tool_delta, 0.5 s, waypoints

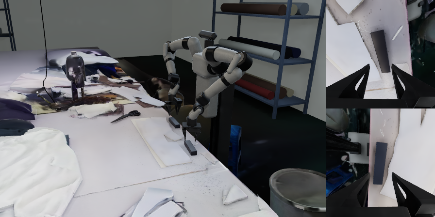R 71 746 1941, 6 96 -27, -91 -6 -42, 55. L 155 750 1544, -5 100 1, 100 5 1, 55. Camera 822, 0 34 94, 100 0 0

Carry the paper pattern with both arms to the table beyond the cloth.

R465521486493481458492 L445490496510493548492
